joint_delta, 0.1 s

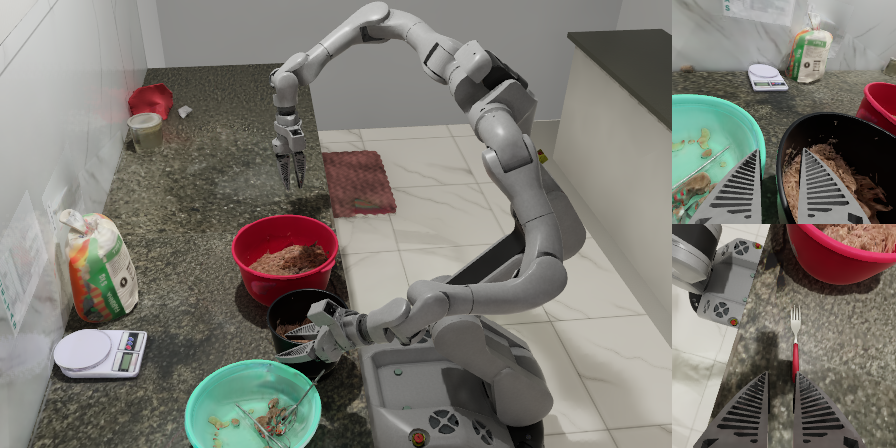R joints 71 -65 -142 -100 22 -6 64, 468 -322 148, -4 13 -99, 96 27 0, 33. L joints 73 46 -29 -106 -37 43 -41, 524 390 137, 71 -42 -56, -40 -90 17, 53. Camera 536 1569 1289, -9 -82 -56, -99 11 0

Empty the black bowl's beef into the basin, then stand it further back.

R499501501501502500500501 L501499500499501501501499
